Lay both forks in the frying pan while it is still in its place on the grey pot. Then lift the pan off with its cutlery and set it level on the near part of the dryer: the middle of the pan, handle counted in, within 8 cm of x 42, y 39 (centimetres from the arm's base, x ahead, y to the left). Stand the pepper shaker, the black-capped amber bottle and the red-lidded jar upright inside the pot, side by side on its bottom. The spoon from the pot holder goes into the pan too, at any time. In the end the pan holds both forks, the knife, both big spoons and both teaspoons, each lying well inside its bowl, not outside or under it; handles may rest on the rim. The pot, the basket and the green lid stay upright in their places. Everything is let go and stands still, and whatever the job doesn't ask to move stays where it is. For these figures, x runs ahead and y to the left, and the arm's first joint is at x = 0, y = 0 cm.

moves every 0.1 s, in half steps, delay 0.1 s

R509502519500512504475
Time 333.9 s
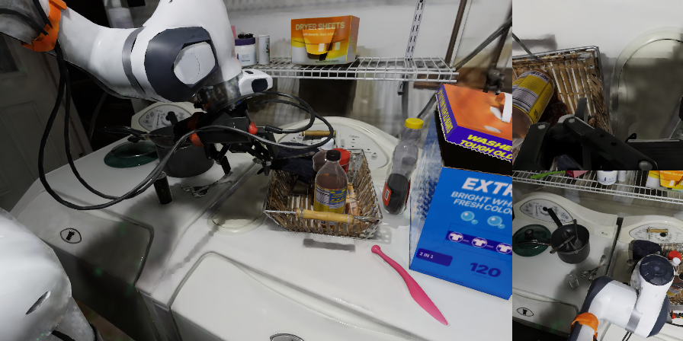C530 R490576381516598514406511531085e408475283

R519502537501524507475
R525504553500536511478
R530504566499542513487
R531506568498546514500
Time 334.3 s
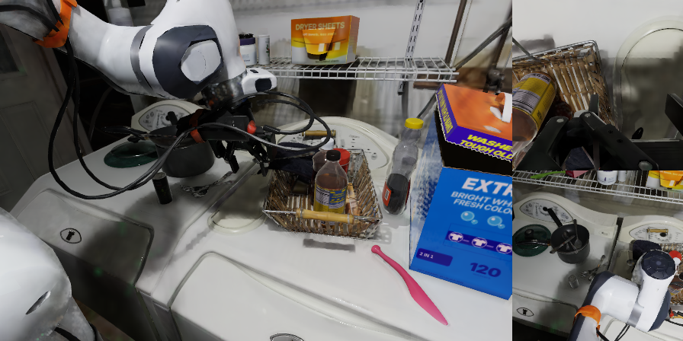C530 R491576384515598514409508541062e410474287

R531508564497550516500
R531506558497550516500
R529504552495552515500
R527502552495552515500
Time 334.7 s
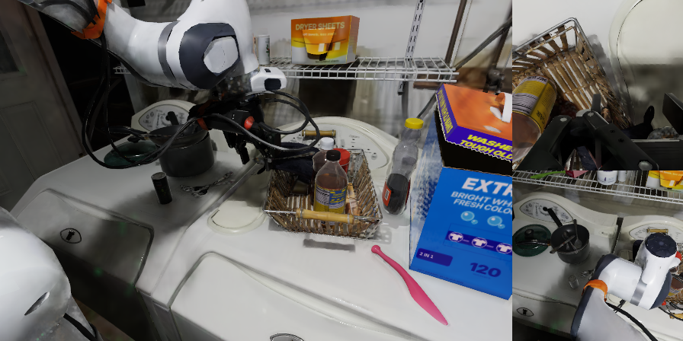C530 R495577393512599511421503561060e417471298

R526502551495552515500
R525502553495552515500
R525502553493552515500
R527504553493552515500
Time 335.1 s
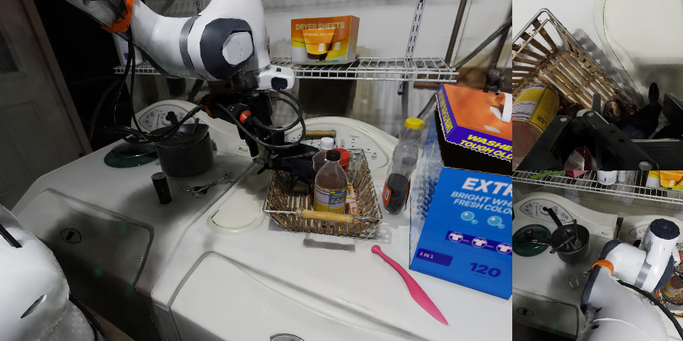C530 R498577400508599508438499579060e422471307

R526504555493552515500
R525504553493548515500
R522502549492542512500
R520502544493534510500
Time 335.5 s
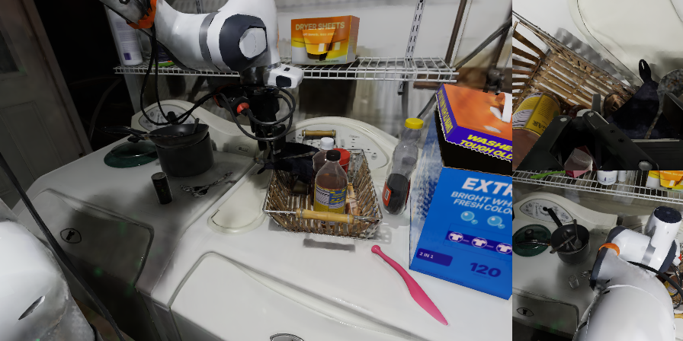C530 R502578407505600504459498591060e428472316

R514500533496526509500
R510500526497522507500
R508498521497518507500
R506498520497518507500
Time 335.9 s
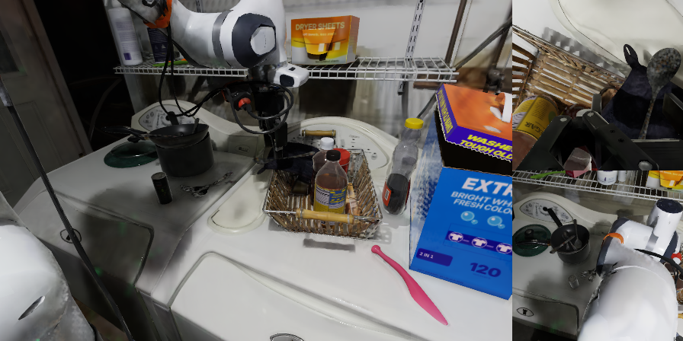C530 R505579412503600502470499595060e432474322

R504496519497516507500
R504498519497516507500
R503498517497514507500
R500498511498510505500
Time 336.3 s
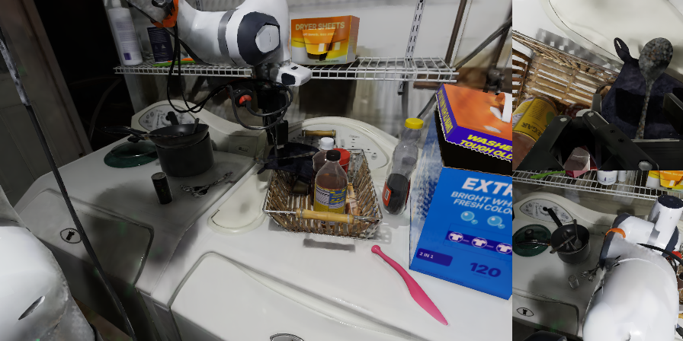C530 R506579415502600501476499597060e434475324

R497498507498506505500
R494498504498504505500
R495496502498504504500
R496496500498504504500
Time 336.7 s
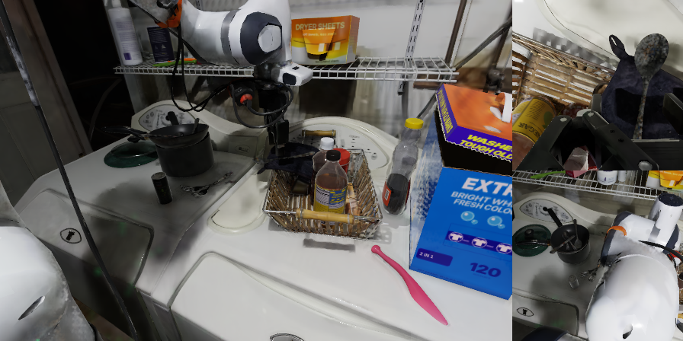C530 R506579416501600501478499598060e435475326

R496496500
hold
hold
hold
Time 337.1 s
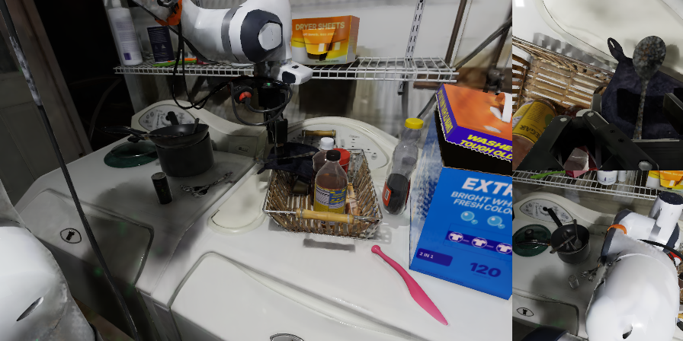C530 R506578416500600500479500598060e435475326

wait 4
R484516506
R469532515
R453548523
R443560525503502499500
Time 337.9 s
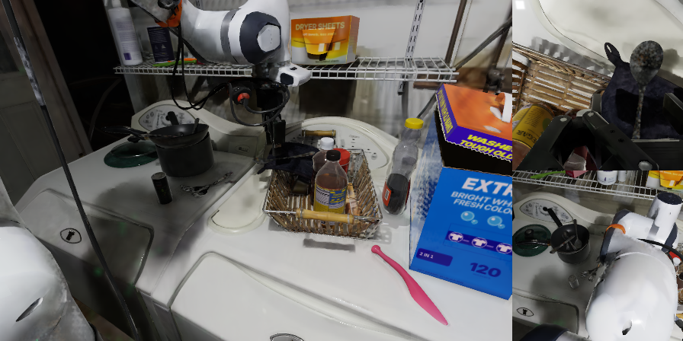C530 R504580417499600499480500598060e435475327

R453558523
R464552517
R479542508506500496500
R489536504506500496500
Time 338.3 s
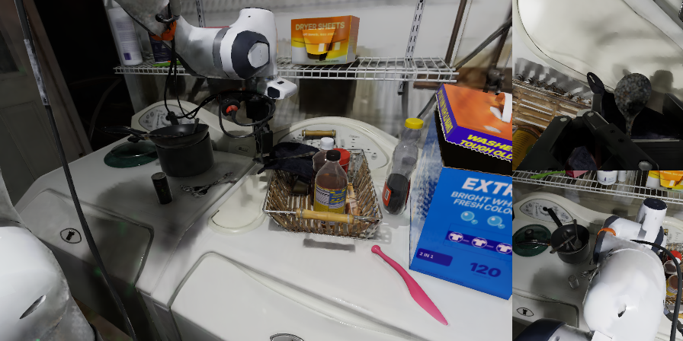C530 R497588420498600499480501598060e435476329

R496524500506500496500
R497516501
R497508501
R497506501
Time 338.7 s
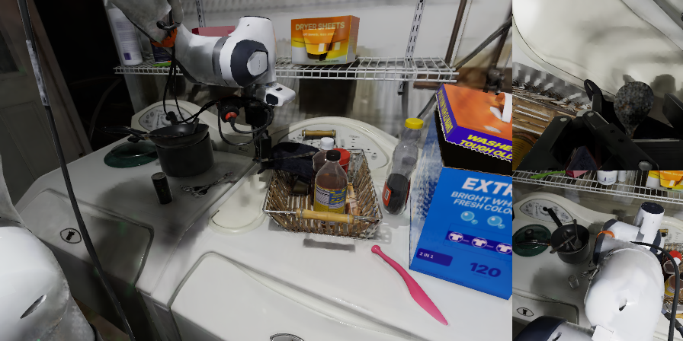C530 R496591420498600499481501598060e436477330

R497506501504500495460
R497506501503500497460
R496504498503500497460
R497504497503500497460
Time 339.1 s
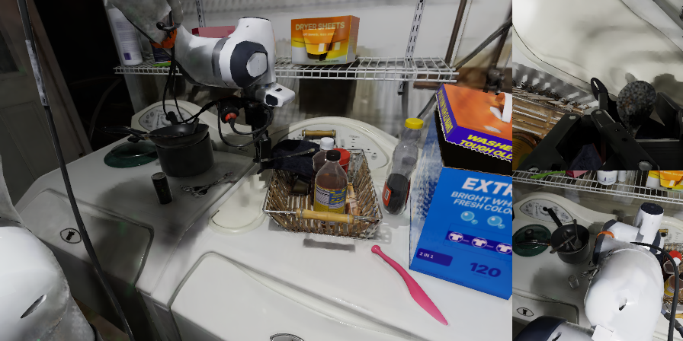C530 R496591421499600500481500598044e436477330

R498502495501500498461
R499500493500500500464
R498498495500500500464
R500498496500500500464
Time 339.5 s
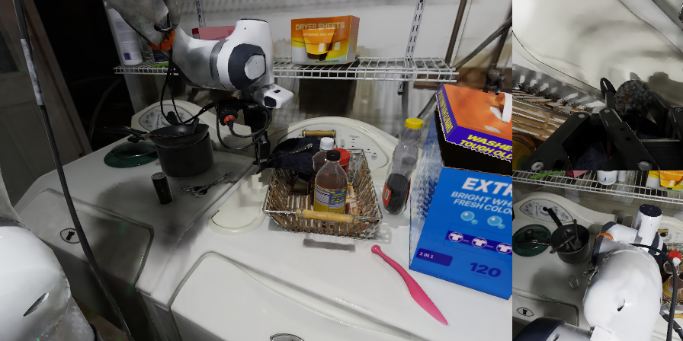C530 R496592421499600501481499598036e435476329

R500498496
hold
hold
hold
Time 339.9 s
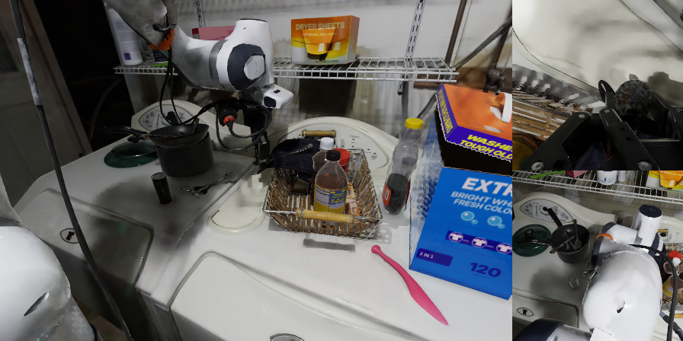C530 R496592421500600501481499598036e435476329

R500484500
R502468501
R513450495
R524438486
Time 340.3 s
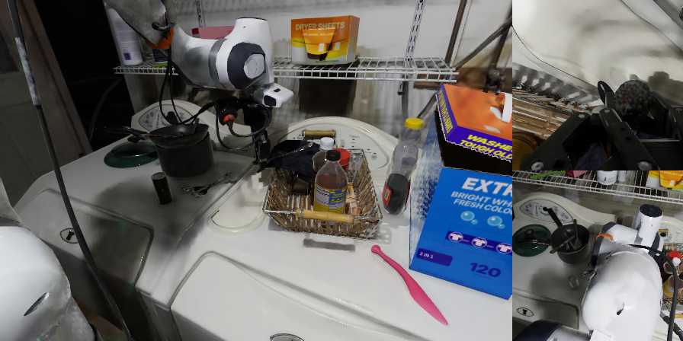C530 R496590421500600502481498598036e435476328

R530436481
R532438482
R525454487497496503490
R516470494497494503490
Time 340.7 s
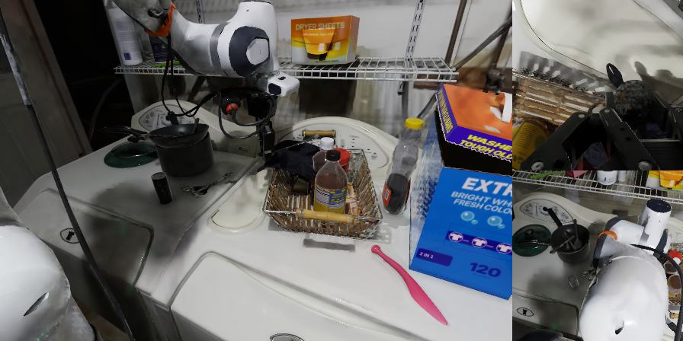C530 R500583418501600503483498598036e433475325

R507484499497494503490
R504490502496494505490
R504490502496494505490
R504490502496494505490
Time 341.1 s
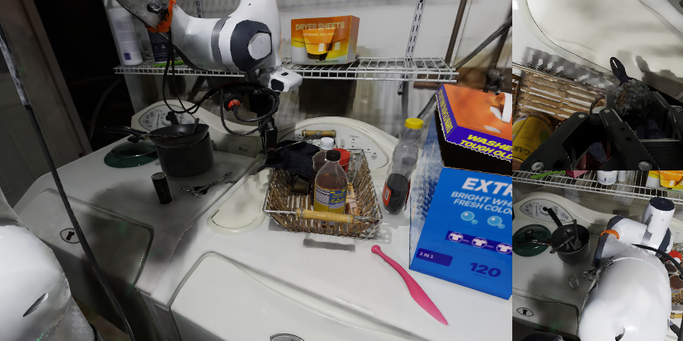C530 R501581417501600502482498598036e433474324

R505490504
R506496507
R503502508
R501506507
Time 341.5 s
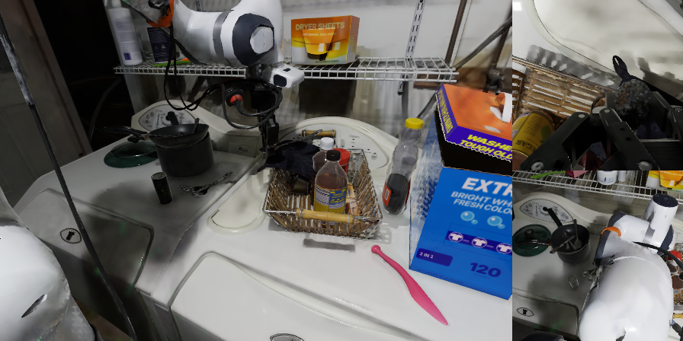C530 R501579417499600501480499598036e433475325

R500506504
R501504503
hold
hold
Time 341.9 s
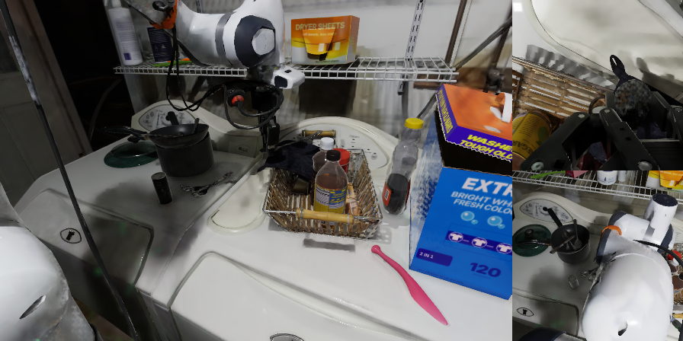C530 R501580418499600501480499598036e434475326

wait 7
R477494512
R458492525
R436488540
R424484547
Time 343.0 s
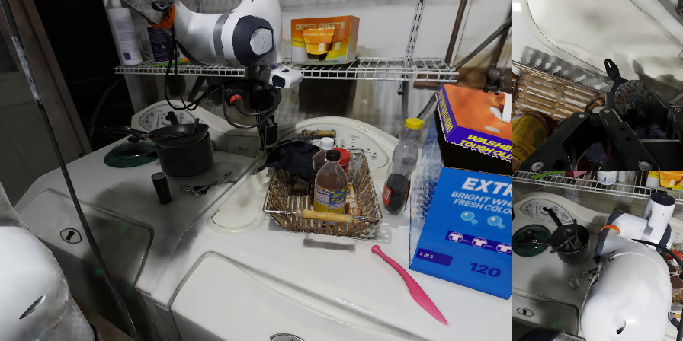C530 R499580420498600501479499598036e434475326

R418482551
R418482551
R419482549499510497490
R422484548499514497490
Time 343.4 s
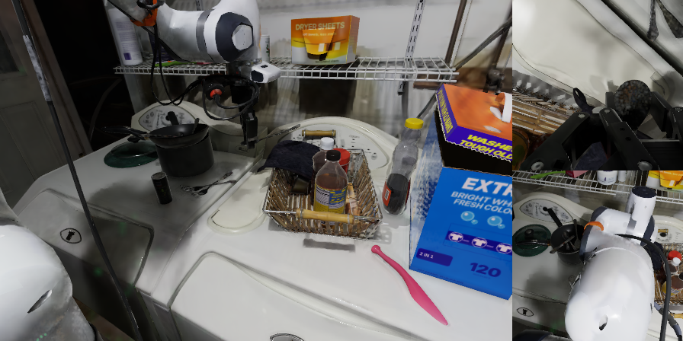C530 R487578428498600501478498598036e432475327

R423484549498518495490
R426484548498522495490
R428486549496524494490
R432488551497526492490
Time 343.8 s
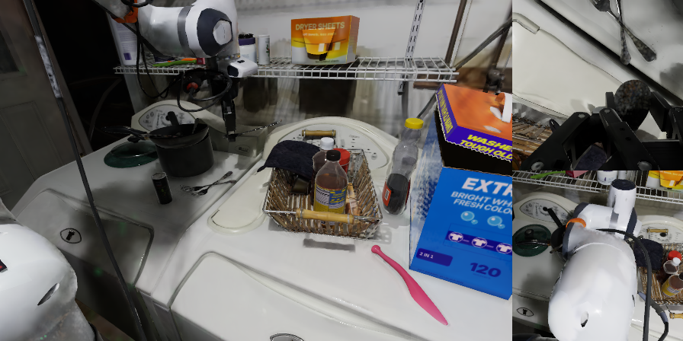C530 R474576436498600502485498599036e430475328

R435490552495528491490
R436494555495528491490
R435496557495530491490
R436496559495532491490
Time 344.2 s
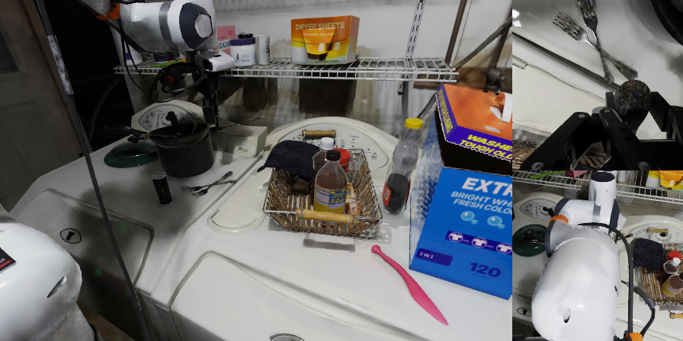C530 R461573442499600501498499600036e428475330

R436496561495532491490
R437496562496532489490
R437496564498532490490
R437498564498532490490
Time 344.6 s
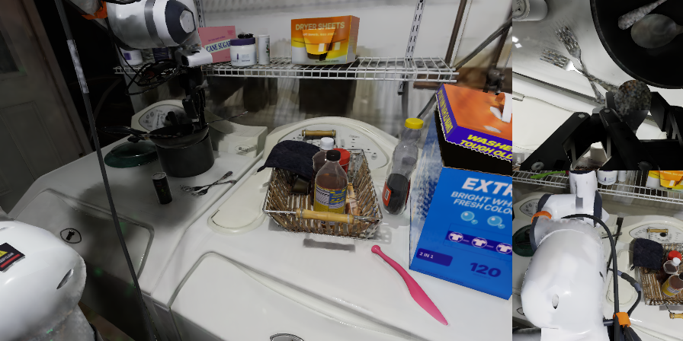C530 R450571450501600500512500599036e427477335

R435498563498534490490
R435498563498534490490
R434500565498532490490
R433500567498532490490
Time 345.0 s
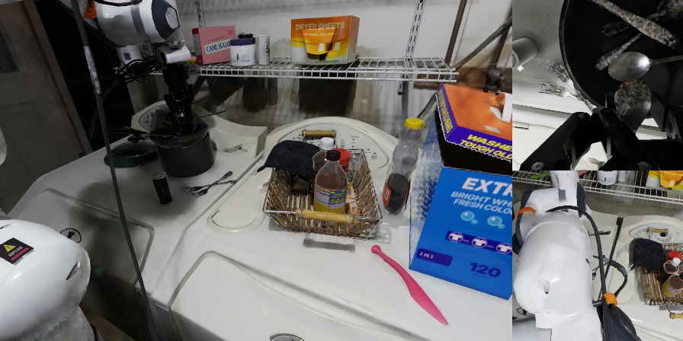C530 R438569458503600499527500596036e426479340

R432506568498530490490
R434510569498530490490
R434522569500528491490
R434532569500528491490
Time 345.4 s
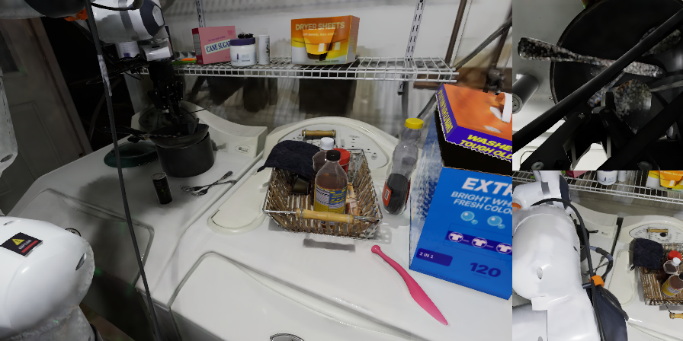C530 R426568465504600498540500592036e424483347

R446548561500524491490
R458558551500520491490
R472558542500518491490
R488554532500514491490
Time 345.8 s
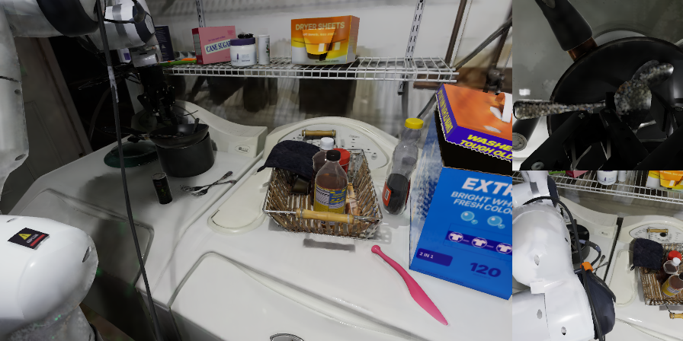C530 R417574472505600497549500587036e422488355

R498548525501510492490
R502542521503506493490
R504536519503504493490
R504530521506504492490
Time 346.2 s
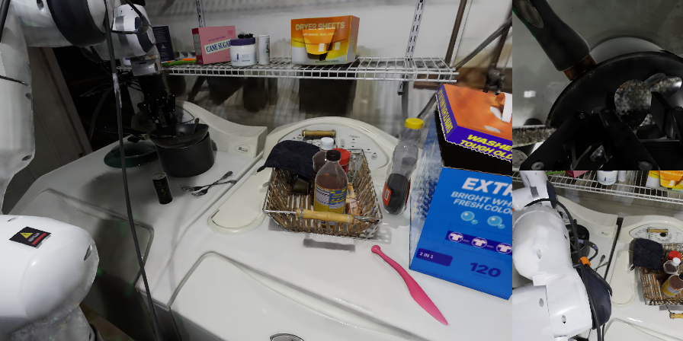C530 R415580473506600495552502586036e422491359

R504528521506504492490
R504530521506504492490
R503532519506504492490
R503532519508502492490
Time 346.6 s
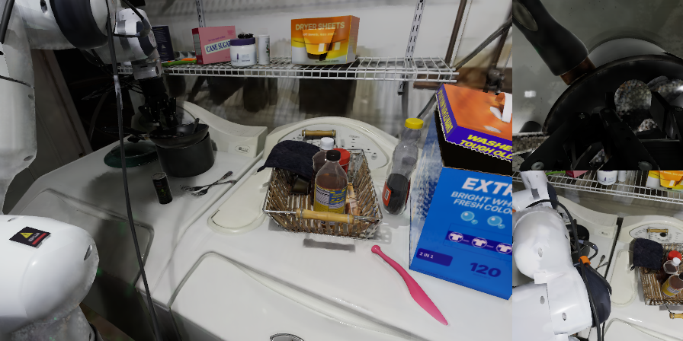C530 R416582473506600494552502585036e422492360

R503528517508502492490
R504522515506502492490
R505518513506502492490
R506516511506502492490
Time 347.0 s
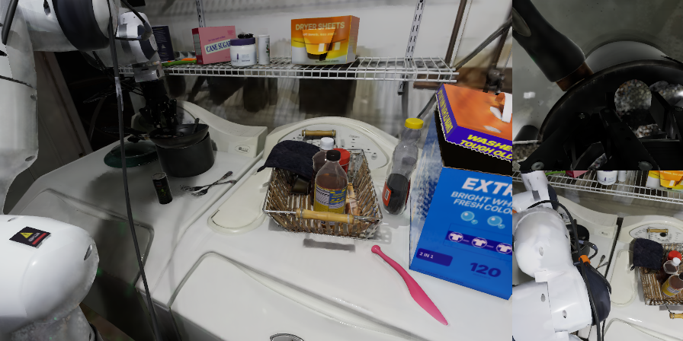C530 R415584474506600494552502585036e422492360

R505516513506502492515
R505516513506502492515
R503514508505502494515
R500512504503502497509
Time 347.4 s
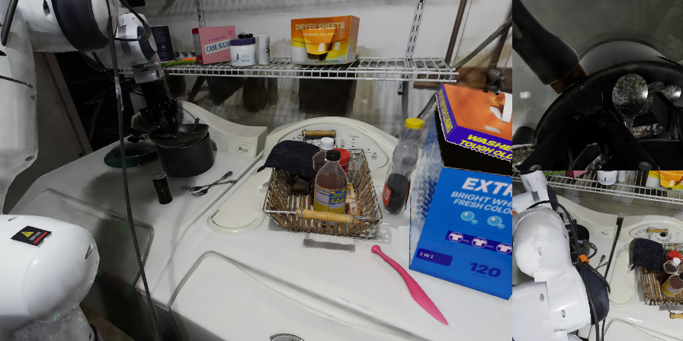C530 R416585475508600496552499585046e422492361

R502506501
hold
hold
hold
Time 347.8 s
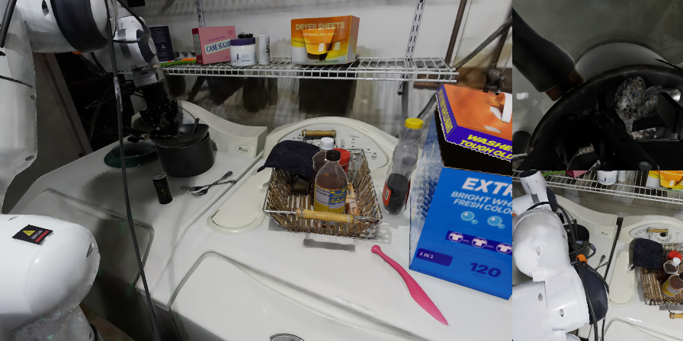C530 R416586476509600497553498585051e421493361

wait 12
R499502497
R499502497
hold
hold
hold
hold
R498474499
R498448499
R507428484499492502500
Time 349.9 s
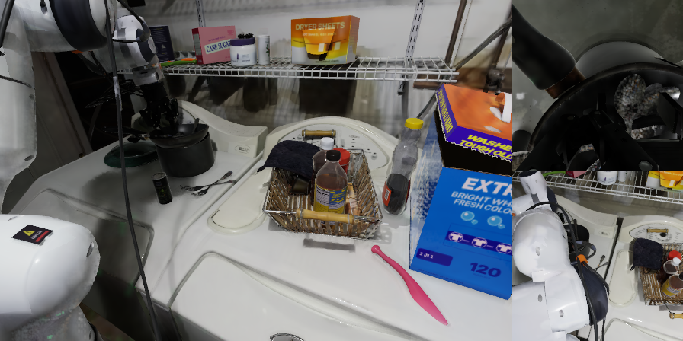C530 R416585476509600498553497585051e421492360

R515416467497482503500
R524420445494472504491
R532432429491466505491
R538450414491460505494
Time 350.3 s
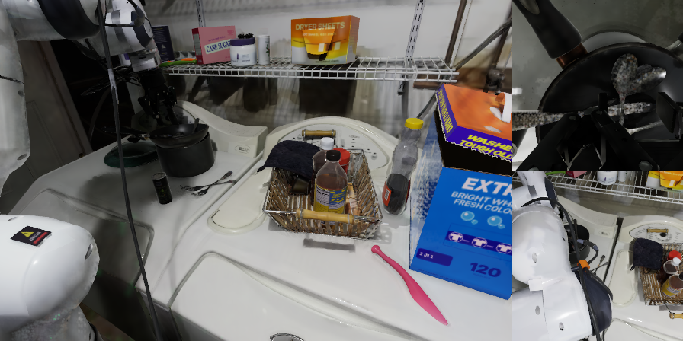C530 R419574473509600500546496589045e422488355

R540464406491456505500
R542478401493454506500
R542486401495452506500
R542494405497448507500
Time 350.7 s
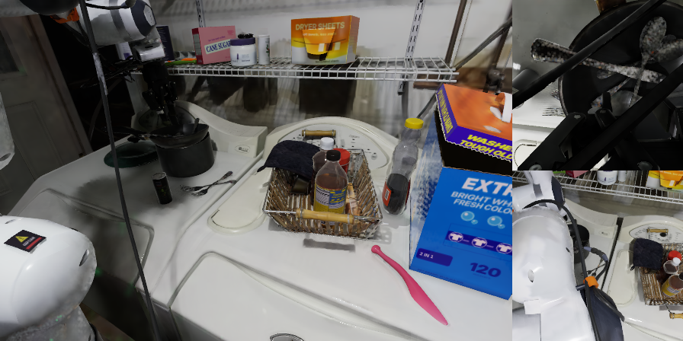C530 R425568461508600498527500596042e423481344

R543500408499446508500
R544508412499446506500
R545512415499446506500
R546520417501444507500
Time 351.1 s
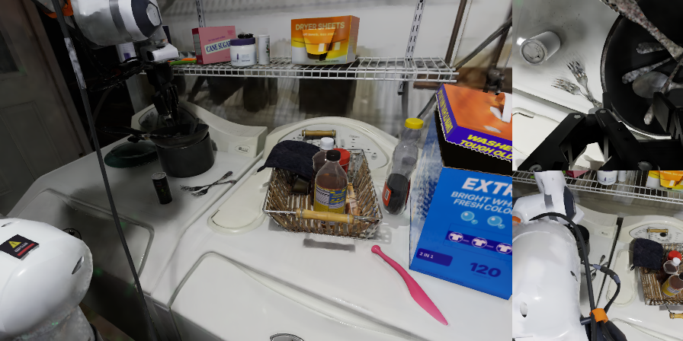C530 R433568448506600497502503600042e422476332

R544524421501444507500
R543536427503444508500
R542544435503446508500
R537556446504446506500
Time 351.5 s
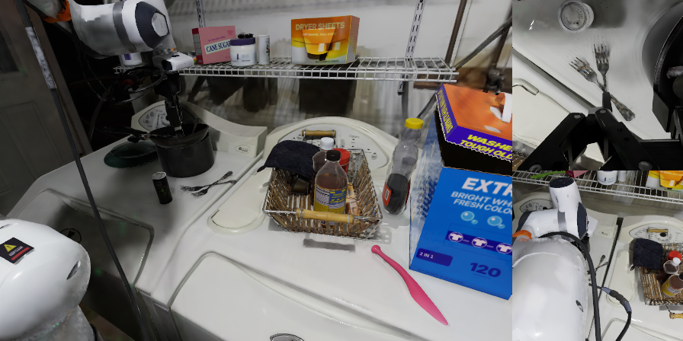C530 R440573436504600497475504597042e421473323

R536564455504448506500
R532568464504450506500
R530568472502454505500
R522546486502466505500
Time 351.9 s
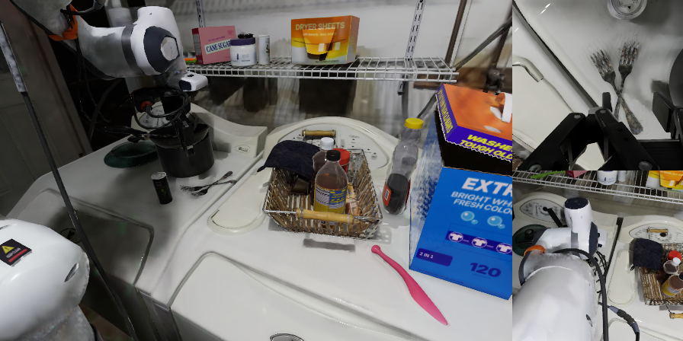C530 R446584427502600498452503588042e421472320

R518538493503470503500
R517534501505474504500
R516534503505476504500
R518532504503480503500
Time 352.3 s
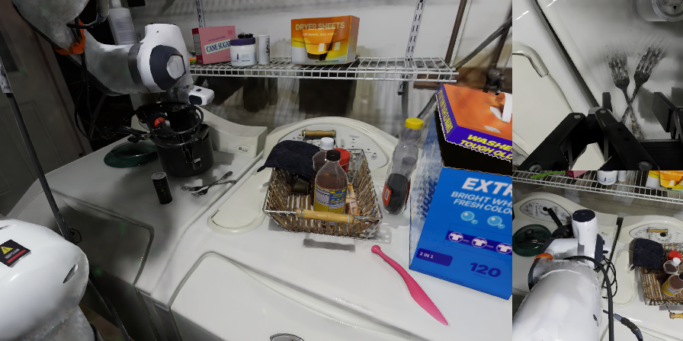C530 R448592423502600498440502580042e422472320

R513522510503484503500
R511518514503488503500
R511516516503488503500
R512516516503490503500
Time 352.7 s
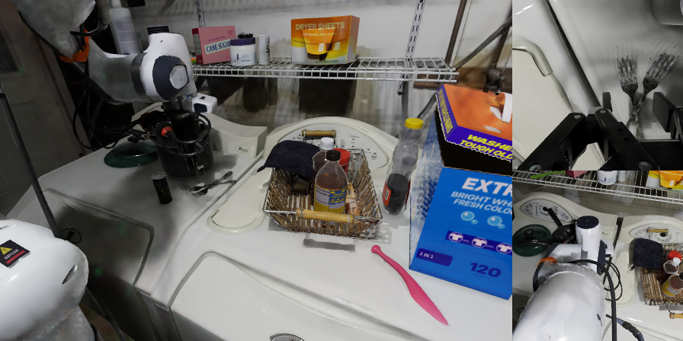C530 R450595421501600499435502576042e423472320

R512516516501490503500
R512518516501490503500
R512518516501490503500
R512514518501490503500
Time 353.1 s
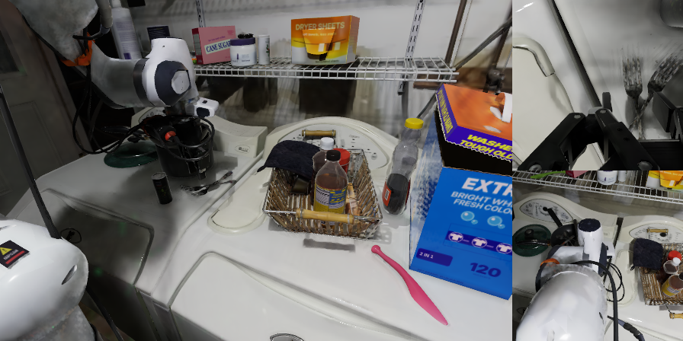C530 R450598420501600499433502574042e423472320

R511508520503492503500
R510504522503494503500
R507502523
R507500523
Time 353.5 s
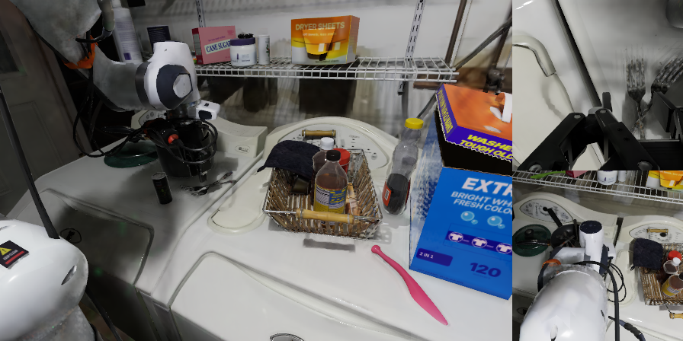C530 R451599419501600499432501573042e423473321

R505500522
R505500522
R504500519
R502500516
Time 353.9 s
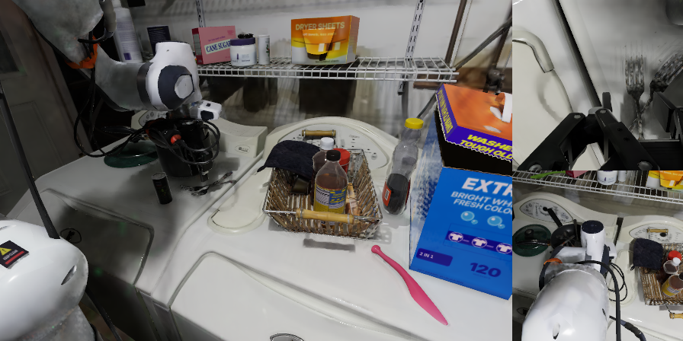C530 R452599421500600500431500572042e424473322

R500500511
R498500505
R496498500
R497498497
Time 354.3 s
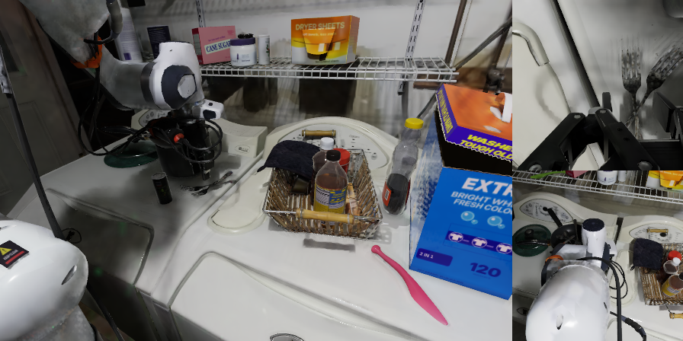C530 R452600423499600500430499572042e424473324

R498496495
R498496495
R498496495
R498496495
R498496495
R498496495
R498496495
R491518491
R482538487
R472560483
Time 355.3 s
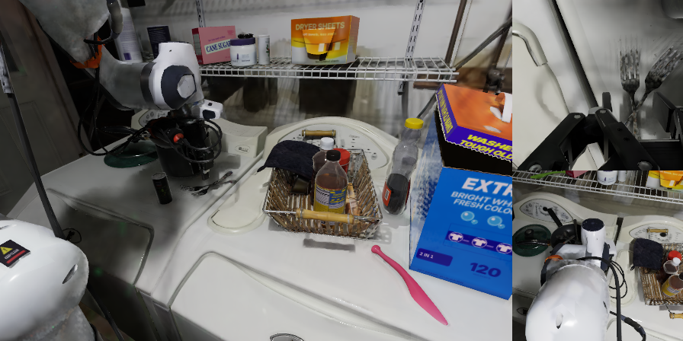C530 R452600422499600500430500571042e425473324

R468578484
R474576490
R482568496
R490552502
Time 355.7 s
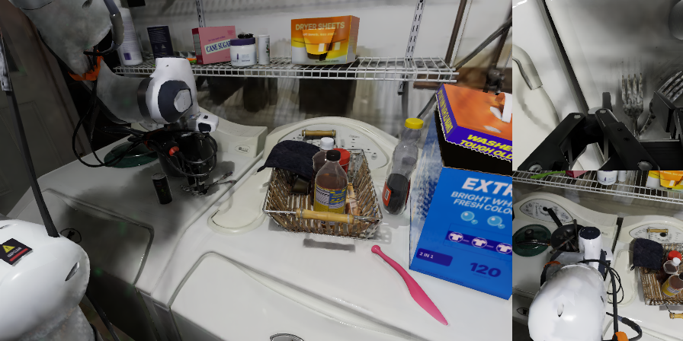C530 R448608419498600498429500571042e425474326

R495538506503504497500
R497530507503504497500
R496524509504502495500
R496520509504502495500
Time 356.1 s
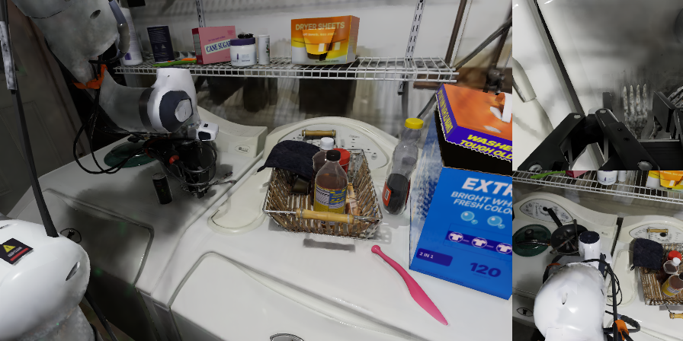C530 R447612419498600498430500571042e426475329

R497516507504502495500
R499514506
R499514506
R499514506504500495460
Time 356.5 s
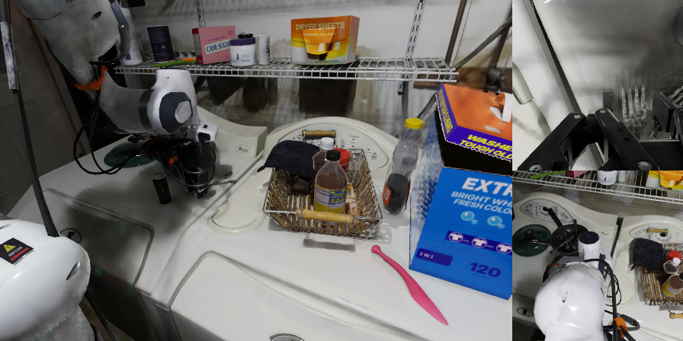C530 R447613419498600498430500572042e426475330

R500514504503500497460
R502510501501500498461
R504504500501500498470
R505502498500500500476
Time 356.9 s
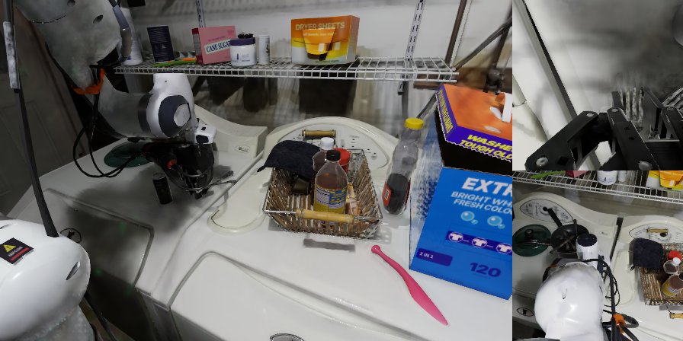C530 R446615420500600500430500572024e426475331

R505502498500500500476
R503502497500500500476
hold
hold
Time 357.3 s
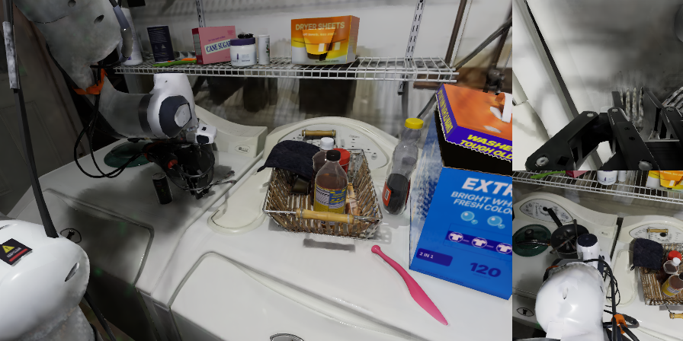C530 R447615420500600500431500572024e426475330

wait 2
R501486498
R501470498
R508448501
R516426503
R520414504
R520410504
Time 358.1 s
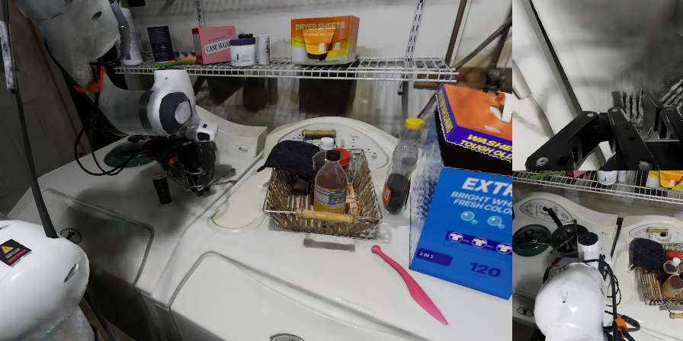C530 R448612420500600501431500573024e426475329

R513430501
R505450498
R500468496
R497476497
